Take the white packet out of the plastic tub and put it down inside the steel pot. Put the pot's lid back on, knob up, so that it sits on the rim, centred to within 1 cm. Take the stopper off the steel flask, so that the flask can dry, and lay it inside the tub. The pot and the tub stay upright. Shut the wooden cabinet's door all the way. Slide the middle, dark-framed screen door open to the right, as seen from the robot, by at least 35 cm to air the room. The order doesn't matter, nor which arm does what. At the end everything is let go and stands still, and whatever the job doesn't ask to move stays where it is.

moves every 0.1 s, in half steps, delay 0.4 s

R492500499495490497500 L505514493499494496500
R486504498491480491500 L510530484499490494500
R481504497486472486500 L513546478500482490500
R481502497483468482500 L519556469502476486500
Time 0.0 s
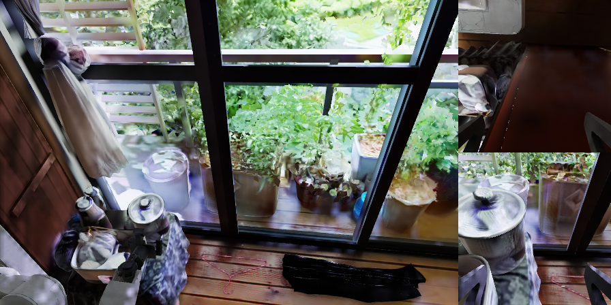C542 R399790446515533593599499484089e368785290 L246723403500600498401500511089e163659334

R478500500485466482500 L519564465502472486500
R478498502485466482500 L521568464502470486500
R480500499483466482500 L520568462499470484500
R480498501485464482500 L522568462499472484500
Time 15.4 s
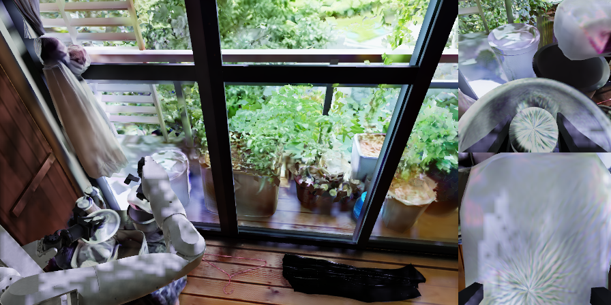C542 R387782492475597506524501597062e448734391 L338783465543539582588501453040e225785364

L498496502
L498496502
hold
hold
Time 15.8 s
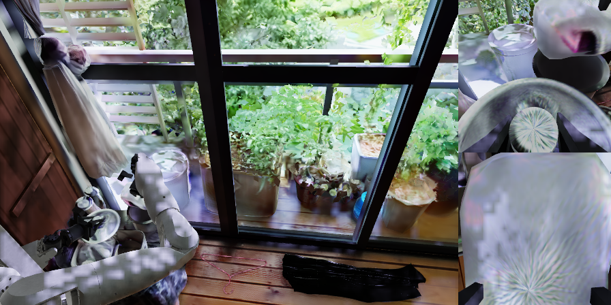C542 R380782496475597505523501597062e442734397 L338782465543539582588501453040e225785364

hold
hold
hold
R498520500
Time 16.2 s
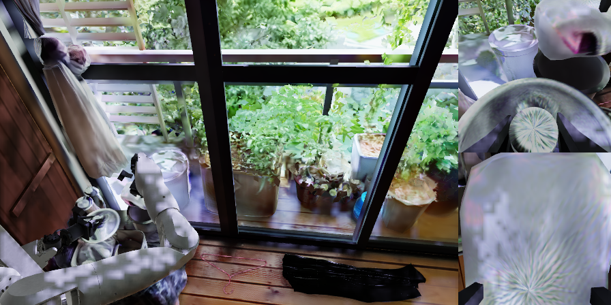C542 R380782496475597506523500597062e442734397 L338782466543538582588501453040e225785364

R496540503
R494570501500500498490
R485594496
R478606491496498499490
R481604493
R483594497498498498490
R486586498
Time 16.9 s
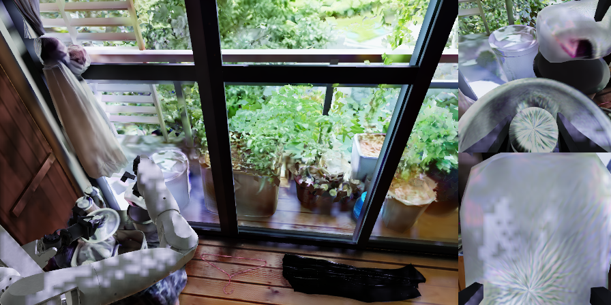C542 R382788498477597508525498597062e441737396 L338782466543538582588501453040e225785364

R486580500
R486580500
R488580498500500498490
R485576496
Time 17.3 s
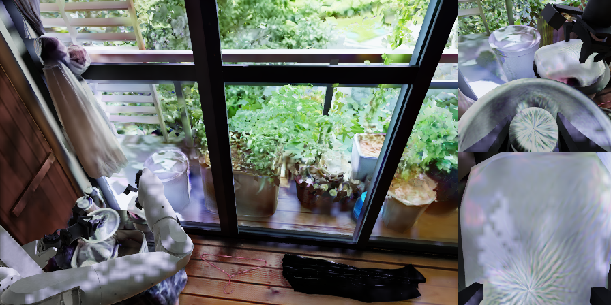C542 R380809497479598505525500597062e435744396 L338782466543538582588501453040e225785364

R485562494e465534498
R485552494e469530497
R487538494
R491530495
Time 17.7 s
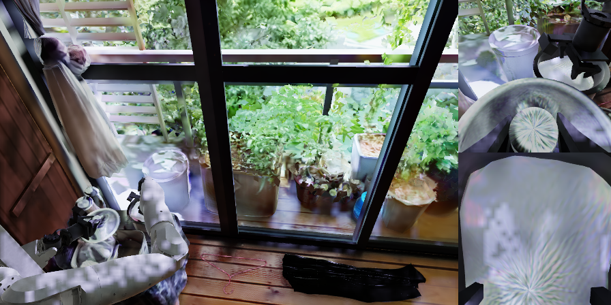C542 R380822498480598507526499597062e430750396 L338782466543538582588501453040e225785364

R494512501500498502514
R492502501500498502513
R492500501500498502512
R494500501
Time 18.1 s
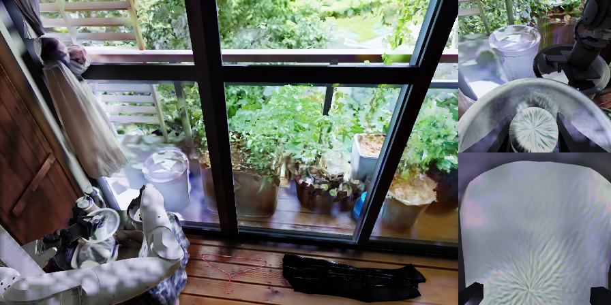C542 R379833497480598505525500597062e426754395 L338782466543538582588501453040e225785364

R492500501
R492500499
R494500499
hold
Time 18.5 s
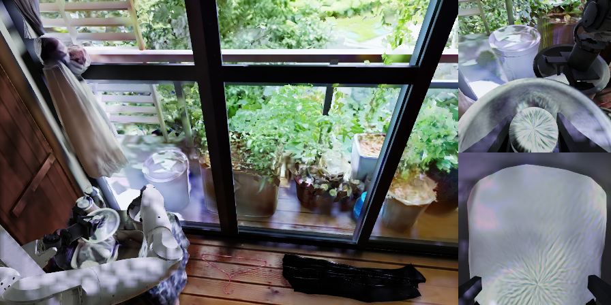C542 R379834497480598505525500597074e425755395 L338782466543538582588501453040e225785364

hold
hold
hold
hold
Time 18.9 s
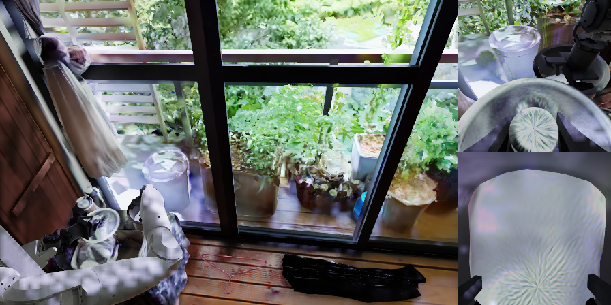C542 R378833497480598505524500597074e425755395 L338782466543538582588501453040e225785364

hold
R500488500
R500478500
R502458500
R509442503
R517424505
R519414505
R519408503
R519404503
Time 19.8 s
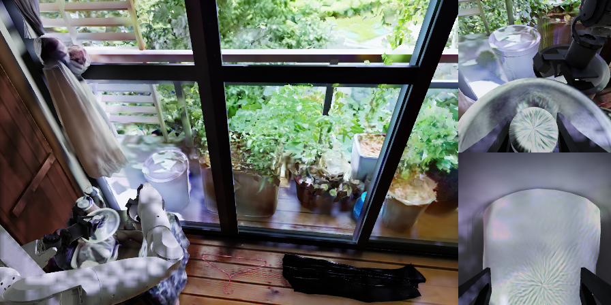C542 R375829496478598504523501597074e426753395 L338782466543538582588501453040e225785364

R530406499506498497500
R540408498509494492500
R563416490514488484488
R579420487519482477488e560458468
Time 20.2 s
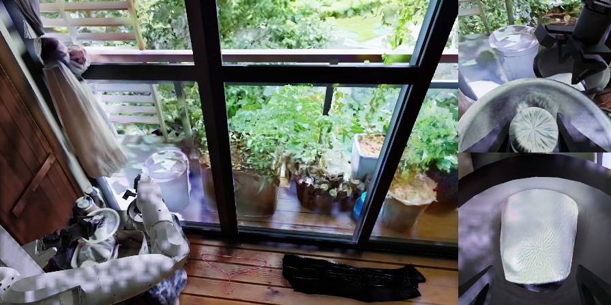C542 R377812496479598504523501597074e433748396 L338782466543538582588501453040e225785364

R592426481522476472482e566456455
R598430478524474470489
R603436473523474468483
R604432477525474468488
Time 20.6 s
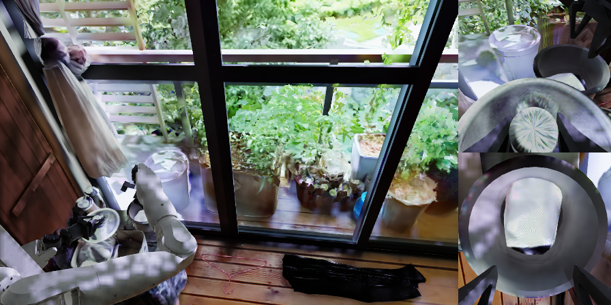C542 R384794496484598510516492598065e442739393 L338782466543538582588501453040e225785364

R604428479525474470483
R601432476524474470489
R601436474523474468484
R599438474523474468489
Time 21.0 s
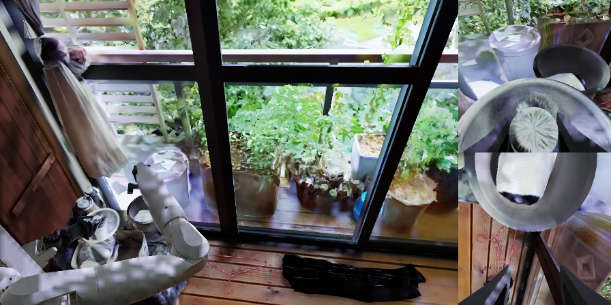C542 R400781491500597525492475597042e454730384 L338782466543538582588501453040e225785364

R596436478523476468487
R596432482523478468492
R591428498523482464494
R588424508522484462500e519474452
